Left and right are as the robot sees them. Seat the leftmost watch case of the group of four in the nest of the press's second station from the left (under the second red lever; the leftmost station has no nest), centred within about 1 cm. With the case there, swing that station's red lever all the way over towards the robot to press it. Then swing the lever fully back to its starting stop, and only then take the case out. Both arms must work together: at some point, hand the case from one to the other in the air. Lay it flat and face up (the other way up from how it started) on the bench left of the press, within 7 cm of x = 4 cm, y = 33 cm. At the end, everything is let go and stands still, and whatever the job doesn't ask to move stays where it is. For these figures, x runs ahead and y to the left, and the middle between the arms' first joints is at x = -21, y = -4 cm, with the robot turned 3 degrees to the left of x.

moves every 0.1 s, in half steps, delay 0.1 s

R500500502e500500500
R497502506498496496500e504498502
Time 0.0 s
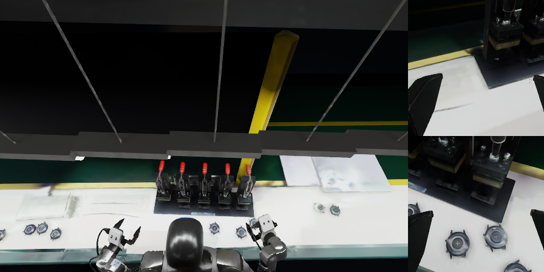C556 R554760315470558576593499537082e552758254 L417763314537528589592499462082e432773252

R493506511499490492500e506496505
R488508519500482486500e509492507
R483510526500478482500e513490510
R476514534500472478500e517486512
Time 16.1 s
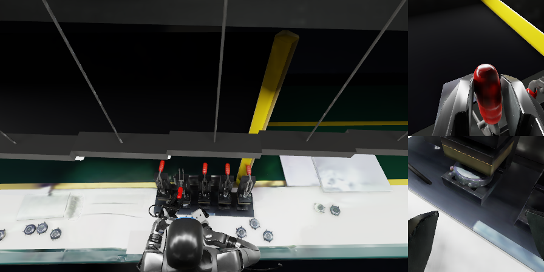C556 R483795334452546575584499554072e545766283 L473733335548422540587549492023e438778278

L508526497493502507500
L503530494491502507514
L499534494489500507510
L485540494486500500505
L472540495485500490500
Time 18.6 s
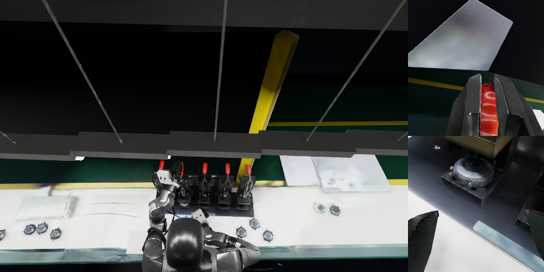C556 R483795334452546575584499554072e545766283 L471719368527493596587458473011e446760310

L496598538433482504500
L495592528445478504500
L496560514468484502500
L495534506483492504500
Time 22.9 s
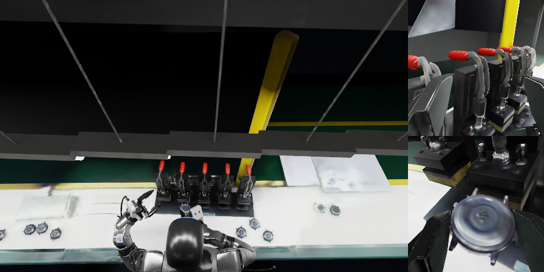C556 R474776334440527575579530553050e541768283 L449734332577474558559493419063e425772275

R476376497474486584490 L533560480521534472500
R472382501467488581490 L532554482517530476500
R470386503465490579490 L528550483512526479500
R473404503468492569490 L517530488508516487500
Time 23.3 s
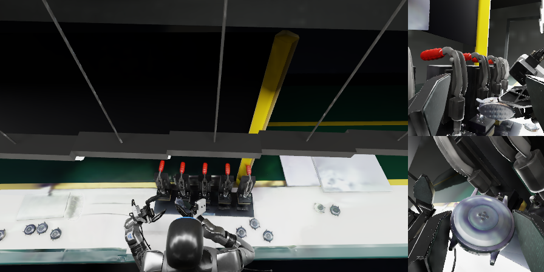C556 R468755333426503567550570551050e540769285 L453743329580454539541494409067e436778272

R479420504471494559490 L509514493505508494500
R490456503480496534490 L505502494e487496490
R496484502490498515490 L502500496e487496490
R500502502 L502496496
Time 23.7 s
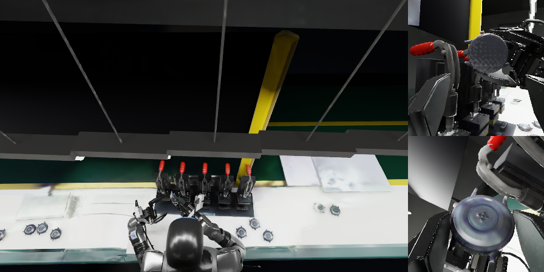C556 R464741334425489565523588541050e532771288 L455746329580451534537495407067e438779272

L500494496
L500496496
R500504500 L500498496
hold
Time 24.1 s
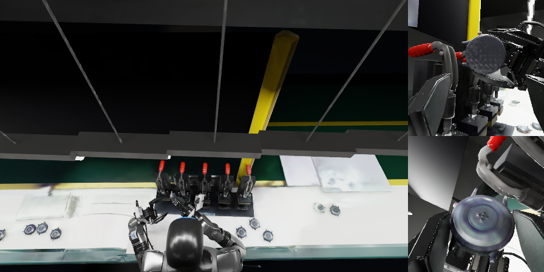C556 R464741334425489565523588541050e532771288 L455746328580450533536495407067e437778272

hold
hold
hold
hold
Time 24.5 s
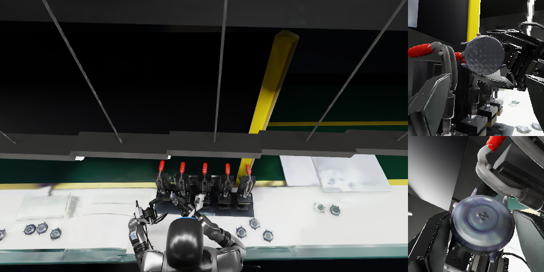C556 R464742334425489565523589541050e532771288 L455746328580449533536495407067e437778272

hold
L521486510
L542472521
L552468524502502502500
L550476522
L538484516
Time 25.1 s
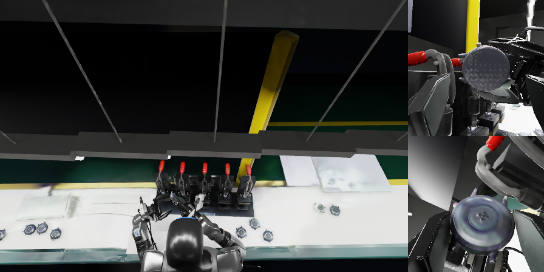C556 R464742334425489565523589541050e532771288 L461741331580449533536497407067e438779274

L531488512
L517494508
L509496505
L504500502500500500492
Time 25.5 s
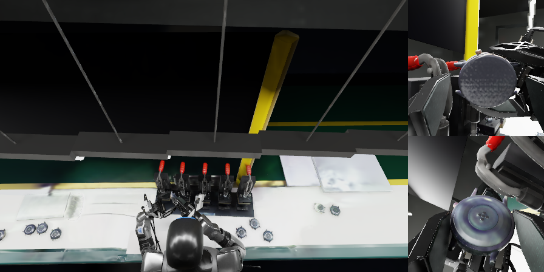C556 R464742334425489565523589541050e532771288 L465739333580450533536497407067e440779276

L502500502500500500492
L502500502500500500484
L502500502500498500484
L502502502500498500484
